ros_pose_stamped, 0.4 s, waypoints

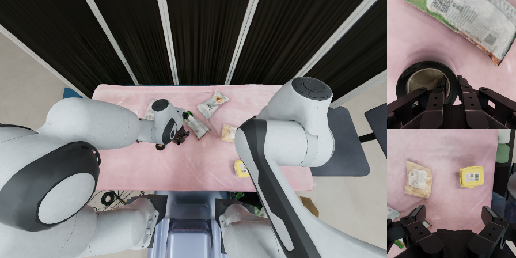R 322 -240 301, -2 -1 -100, -100 -2 2, 85. L 419 66 50, -4 -19 -98, -30 -93 19, 15. Camera 142 -28 851, 37 3 -93, 6 -100 -1
right_pose: {position: {x: 0.3221, y: -0.2400, z: 0.3008}, orientation: {x: 0.715, y: -0.699, z: -0.006, w: 0.010}}
right_gripper: {position: 0.0849}
left_pose: {position: {x: 0.4186, y: 0.0656, z: 0.0505}, orientation: {x: 0.984, y: -0.154, z: -0.005, w: 0.095}}
left_gripper: {position: 0.0155}

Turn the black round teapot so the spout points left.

left_pose: {position: {x: 0.4064, y: 0.0737, z: 0.0575}, orientation: {x: 0.935, y: -0.341, z: -0.033, w: 0.091}}
left_gripper: {position: 0.0000}
